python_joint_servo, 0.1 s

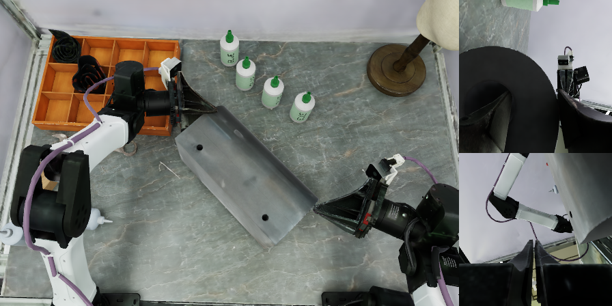R joints -12 49 24 -7 -71 74, 204 -172 223, 45 88 -17, -29 -4 -96, 0. L joints -11 128 79 15 68 -64, 437 50 121, 13 -97 -19, 12 -17 98, 54. Camera 116 2 866, 29 0 -96, -1 -100 0
right.servo_j([-0.201, 0.848, 0.420, -0.123, -1.245, 1.286])
right.gripper.move(0.000)
left.servo_j([-0.189, 2.234, 1.387, 0.260, 1.189, -1.114])
left.gripper.move(0.054)

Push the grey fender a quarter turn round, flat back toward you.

left.servo_j([-0.204, 2.188, 1.352, 0.312, 1.278, -1.139])
left.gripper.move(0.016)
